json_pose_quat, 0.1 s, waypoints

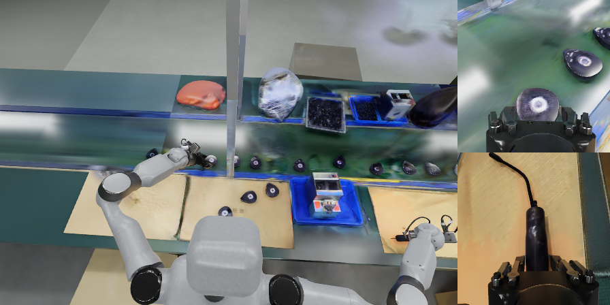R 307 -930 26, 26 -48 -84, -96 -9 -25, 38. L 685 106 12, 45 -45 -77, -70 -71 0, 70. Camera -82 -49 1243, 56 4 -83, 6 -100 0
{"right": {"position": [0.307, -0.930, 0.026], "rotation": [0.085, 0.685, -0.670, 0.272], "gripper": 0.038}, "left": {"position": [0.685, 0.106, 0.012], "rotation": [0.131, 0.870, -0.357, 0.315], "gripper": 0.070}}

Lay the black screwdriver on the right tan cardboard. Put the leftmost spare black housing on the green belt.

{"right": {"position": [0.307, -0.930, 0.028], "rotation": [0.086, 0.685, -0.671, 0.272], "gripper": 0.079}, "left": {"position": [0.685, 0.107, 0.011], "rotation": [0.130, 0.871, -0.357, 0.313], "gripper": 0.087}}
